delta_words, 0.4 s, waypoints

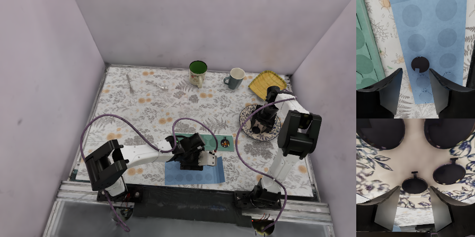R 417 915 432, 0 100 2, 89 1 -45, 51. L 62 890 245, 46 89 -1, -12 5 -99, 48. Camera 937, 0 88 47, 100 0 0

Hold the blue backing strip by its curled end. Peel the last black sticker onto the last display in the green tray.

R left 7 up 32 near 5 ccw 1 tipleft 1 close 1 L right 0 open 1
